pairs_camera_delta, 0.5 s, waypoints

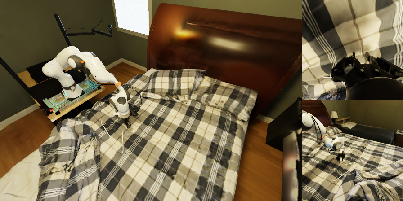R -228 234 1181, -2 69 72, 60 59 -54, 43. Camera 1053, 0 -70 -72

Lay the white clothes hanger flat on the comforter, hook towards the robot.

position x=+7 y=+21 z=+16 rotation rx=-0.5 ry=+0.8 rz=-1.3 grip=+1
